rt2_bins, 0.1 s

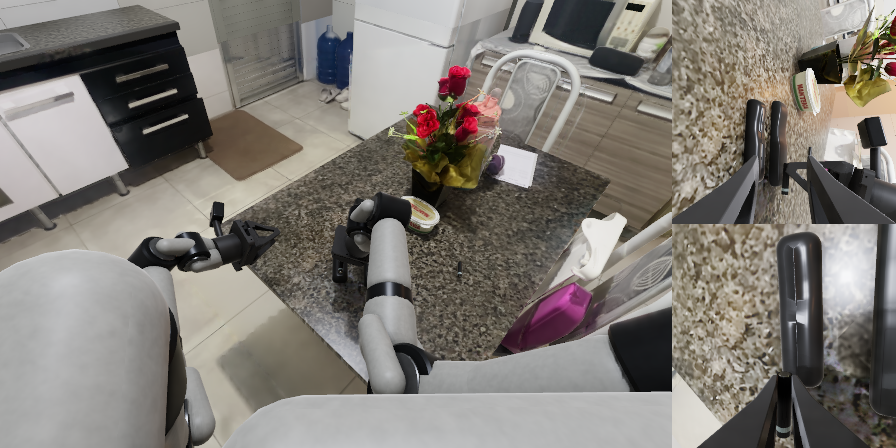R 543 32 76, 33 30 -89, -8 -94 -34, 9. L 557 191 134, 61 -71 -34, -1 -43 90, 30. Base. Camera 67 60 685, 69 -1 -72, -1 -100 1

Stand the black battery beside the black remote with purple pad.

0 130 132 129 142 126 125 250 128 128 128 128 128 128 165 128 128 128
